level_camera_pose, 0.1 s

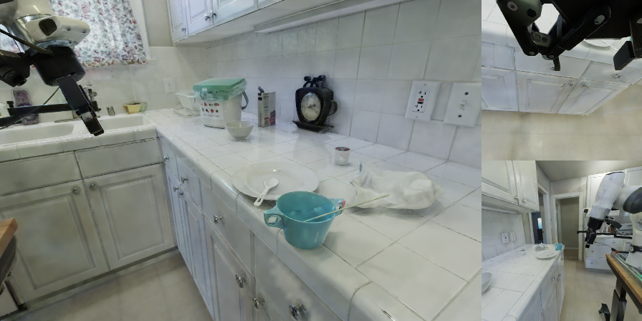R -305 112 488, 36 93 -10, 45 -27 -85, 77. Camera 495, -1 36 93, 100 4 0
R424528372536593490545473415077

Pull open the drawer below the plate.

R433549381550586492546465418072
